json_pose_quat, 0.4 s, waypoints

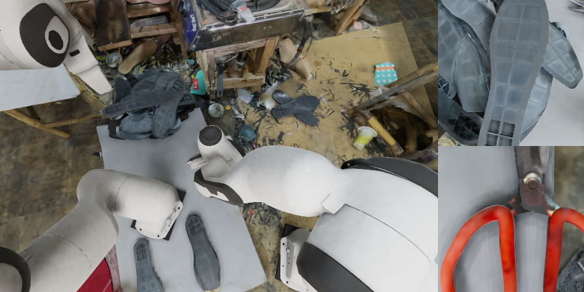R 227 150 129, 0 -1 -100, 64 -77 1, 64. L 294 523 445, 0 0 -100, -62 -79 0, 77. Camera 41 66 922, 30 10 -95, 30 -95 0
{"right": {"position": [0.227, 0.150, 0.129], "rotation": [0.003, 0.940, 0.342, 0.000], "gripper": 0.064}, "left": {"position": [0.294, 0.523, 0.445], "rotation": [0.001, 0.945, -0.327, -0.002], "gripper": 0.077}}

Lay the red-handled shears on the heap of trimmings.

{"right": {"position": [0.245, 0.154, 0.119], "rotation": [0.002, 0.940, 0.342, 0.001], "gripper": 0.066}, "left": {"rotation": [0.001, 0.945, -0.326, -0.002], "gripper": 0.078}}
